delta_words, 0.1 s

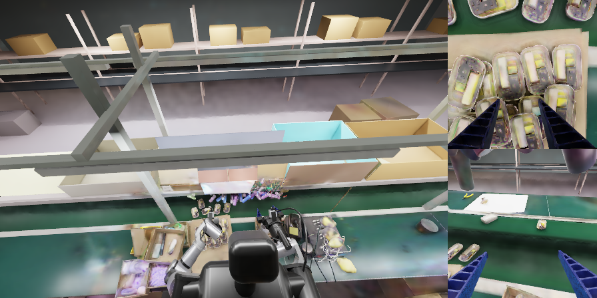R 242 1102 525, -20 26 95, 98 -1 21, 103. L -120 1288 455, -3 93 36, 100 0 9, 60. Camera 1337, -2 71 70, 100 3 0

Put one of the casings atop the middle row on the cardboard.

L right 51 up 3 near 9 tipnear 1 cw 3 close 1
